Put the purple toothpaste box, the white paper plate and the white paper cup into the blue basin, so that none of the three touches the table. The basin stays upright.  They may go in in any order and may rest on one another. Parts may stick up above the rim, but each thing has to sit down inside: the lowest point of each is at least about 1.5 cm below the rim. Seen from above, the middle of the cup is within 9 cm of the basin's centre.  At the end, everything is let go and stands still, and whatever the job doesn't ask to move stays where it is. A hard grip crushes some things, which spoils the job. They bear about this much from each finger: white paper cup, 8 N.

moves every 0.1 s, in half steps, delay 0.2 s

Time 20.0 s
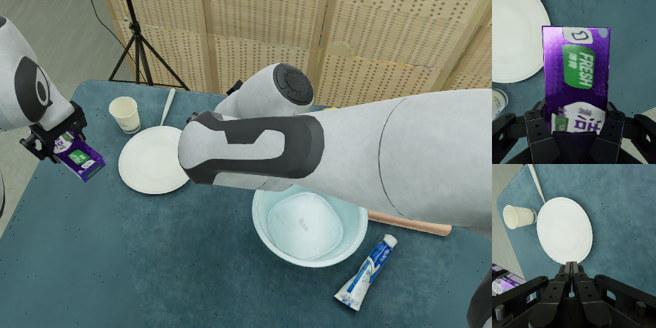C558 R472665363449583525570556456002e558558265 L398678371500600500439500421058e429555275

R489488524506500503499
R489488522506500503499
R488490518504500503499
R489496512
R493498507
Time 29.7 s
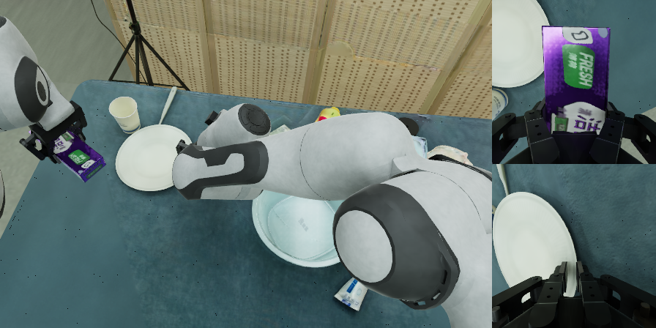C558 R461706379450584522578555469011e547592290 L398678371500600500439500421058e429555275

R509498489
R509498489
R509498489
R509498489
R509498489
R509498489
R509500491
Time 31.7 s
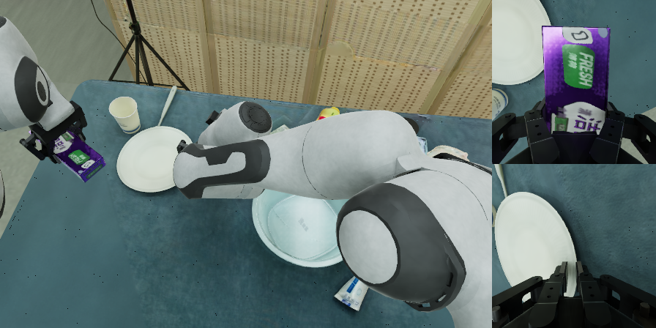C558 R462705377451585520578553468011e548590289 L398678371500600500439500421058e429555275

R496442503
R496442503
R496458501
R496472499
R496486499
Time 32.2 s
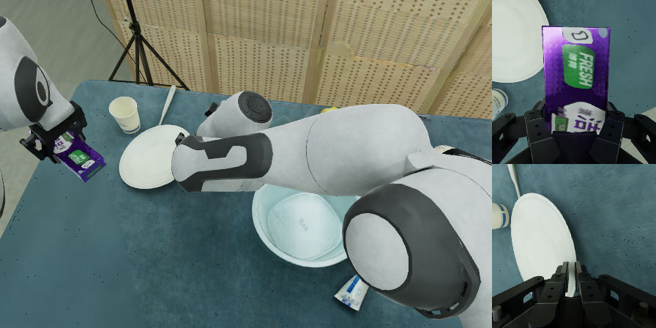C558 R462698378451585520578553468008e548586287 L398678371500600500439500421058e429555275

R496492499
R494492501
R494492501
R494492501
R494492501
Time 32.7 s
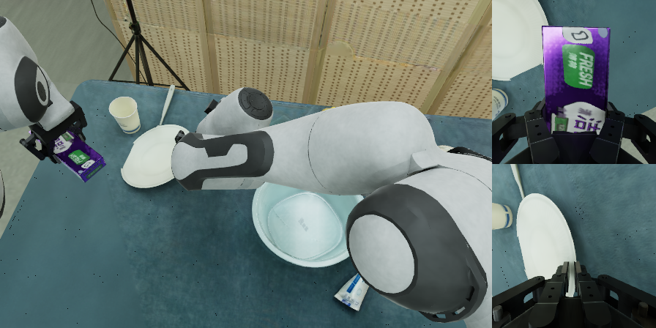C558 R462696378451585520578553468007e549585287 L398678371500600500439500421058e429555275

R494494501
R496494501
R496496501
hold
hold
hold
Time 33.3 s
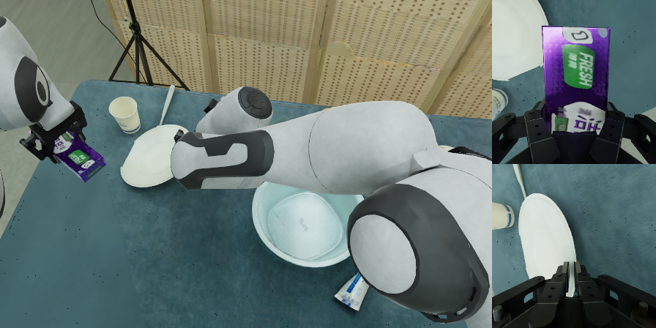C558 R462696377451585520578553467007e549584286 L398678371500600500439500421058e429555275

hold
R500478500
R500458500
R504432497
R508414497
R515404492
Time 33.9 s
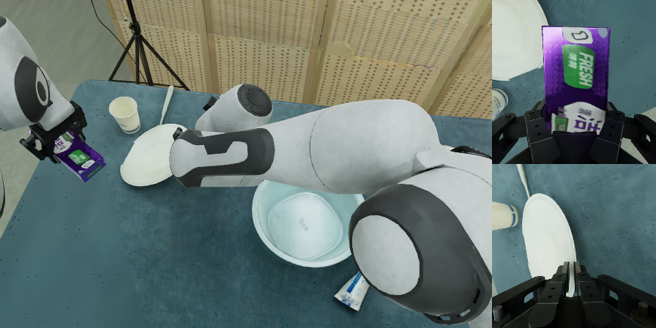C558 R461693378450584520578554468006e549583286 L398678371500600500439500421058e429555275

R521404489
R538408479
R551414473500500500500
R576422462501500504500
R593424453503498508498
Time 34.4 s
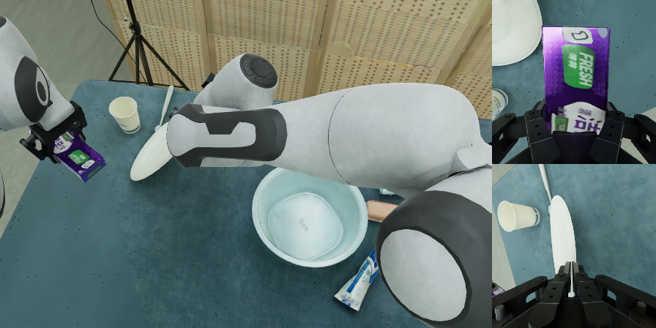C558 R463675377450584520577554468003e553573279 L398678371500600500439500421058e429555275

R610432445505496507498
R619436442507494507498
R623446437509494505498
R624452435509494505498
R628462432509494505498
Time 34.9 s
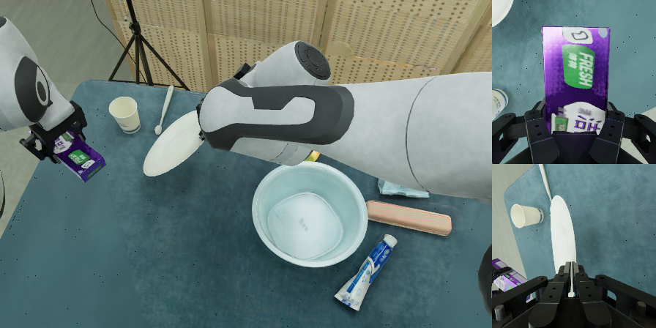C558 R479662370444580520573560467003e564561269 L398678371500600500439500421058e429555275

R632470432509494505498
R638482431511496505498
R640490433510496503498
R642496432510496503498
R641498435510496503498
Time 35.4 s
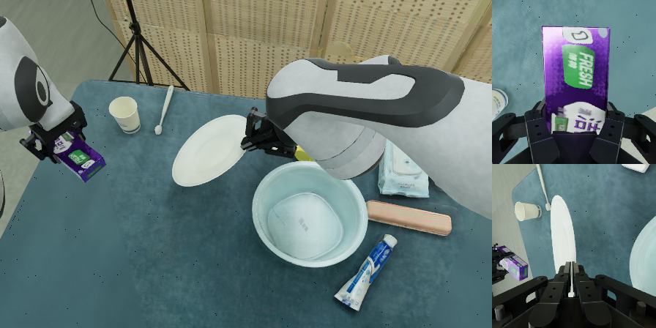C558 R499655360437575520569566470003e573551254 L398678371500600500439500421058e429555275

R641498437510496501498
R639498439512498500498
R639496439512498500498
R639494439512498502498
R637492441511498505498
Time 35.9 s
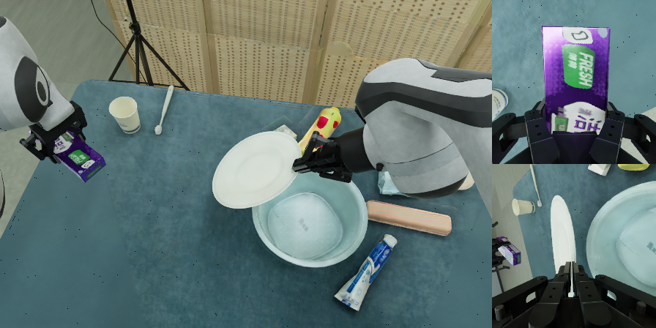C558 R527656346431570521565572474003e563545237 L398678371500600500439500421058e429555275

R636492443511498507498
R620504450511498507498
R607518455509496505498
R570534468506494501498
R540544484506494501498
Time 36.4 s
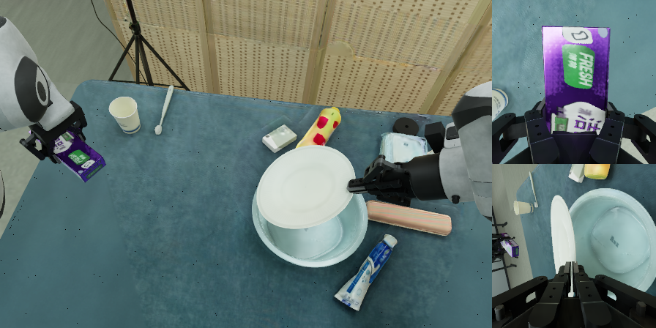C558 R551656335428565524560576476003e559544231 L398678371500600500439500421058e429555275

R518534496504494499498
R511526505504494499498
R513516510503496496498
R516512512505498495498
R516510514505498493498
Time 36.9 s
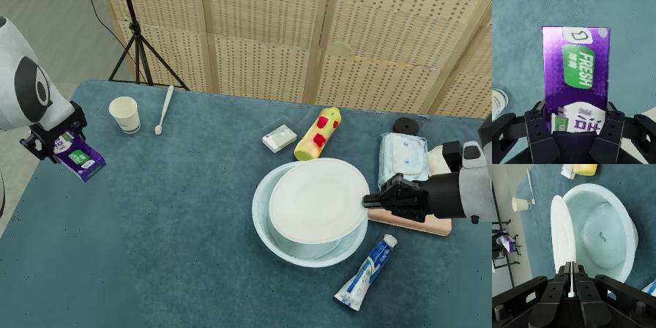C558 R557661330426563523559578478003e564544233 L398678371500600500439500421058e429555275

R516510514505498493498
R512508513
R508504511
R503500510
R501498506
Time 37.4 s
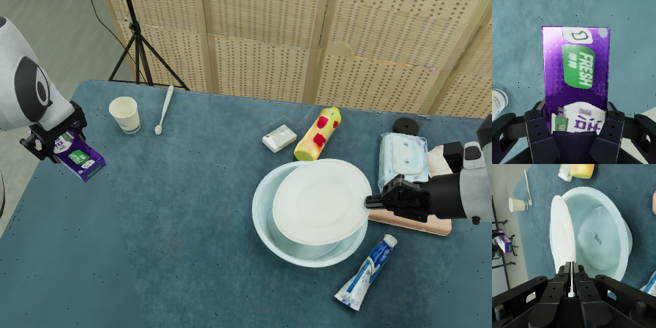C558 R558662331427564524561577479003e565544233 L398678371500600500439500421058e429555275

R499498504
hold
hold
hold
hold
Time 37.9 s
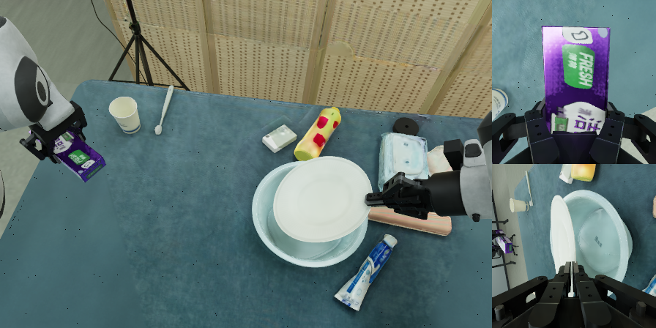C558 R559662332427564524561577480003e567545234 L398678371500600500439500421058e429555275

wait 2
R500518498
R500538498
R500562498
R497580496
R495580495
R495574495
